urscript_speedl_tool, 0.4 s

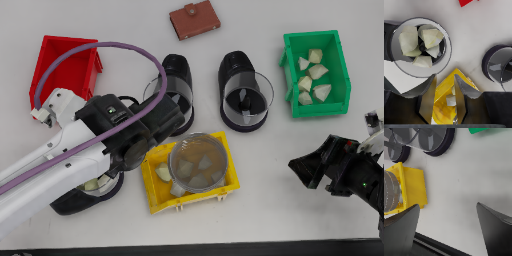R 223 763 220, -44 56 70, 82 56 7, 85. L -152 720 235, -46 81 38, 52 -10 85, 27. Camera 868, 0 93 36, 100 0 0

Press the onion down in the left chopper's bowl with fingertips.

speedl(in_tool([0.000, 0.000, 0.000, 0.00, 0.00, 0.00]), a=5) # right
rq_move(0) # right
speedl(in_tool([-0.003, 0.001, -0.006, 0.04, 0.00, -0.02]), a=5) # left
rq_move(224) # left
